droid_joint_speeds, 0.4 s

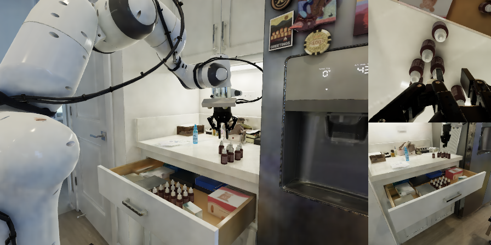R joints -8 25 -12 -89 5 122 -19, 679 -225 115, 12 -5 -99, 7 100 -5, 29. Camera -183 -369 278, 93 36 -12, 36 -93 0

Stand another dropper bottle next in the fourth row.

[-0.06, 0.14, 0.02, 0.19, 0.02, -0.08, -0.07, 0.67]
